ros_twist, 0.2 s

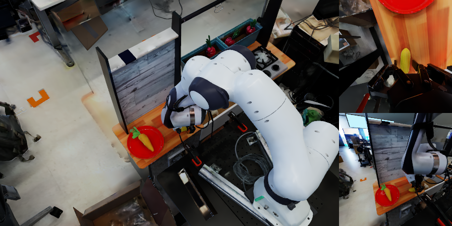R 494 23 128, 0 -2 -100, 97 -24 0, 56. Camera -36 487 1414, 43 -29 -85, -56 -83 0

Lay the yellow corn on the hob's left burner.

twist: {linear: {x: 0.000, y: 0.002, z: -0.001}, angular: {x: 0.01, y: 0.00, z: 0.01}}
gripper: {position: 0.016}
